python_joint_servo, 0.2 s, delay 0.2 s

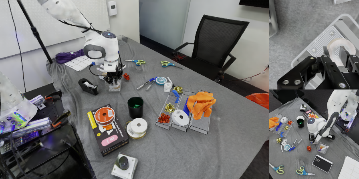R joints 7 30 -12 -127 29 153 51, 524 -42 40, -2 13 -99, 99 14 0, 27. Camera 258 -721 617, 40 63 -67, 82 -57 -5
arm.servo_j([0.120, 0.522, -0.201, -2.225, 0.503, 2.664, 0.893])
arm.gripper.move(0.027)

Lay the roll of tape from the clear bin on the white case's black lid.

arm.servo_j([0.122, 0.515, -0.201, -2.230, 0.503, 2.664, 0.895])
